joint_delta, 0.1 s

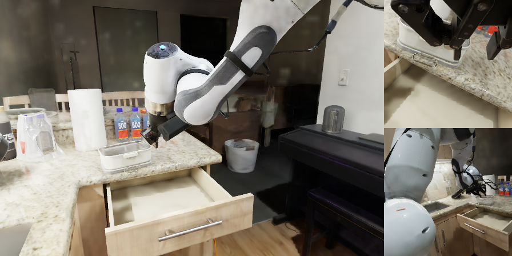R joints -7 23 27 -108 -62 149 46, 710 196 133, 58 -14 -80, 23 -91 33, 40. Camera 1 427 358, 87 -43 -24, -45 -89 -1

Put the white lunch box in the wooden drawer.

R493593515626579488437501
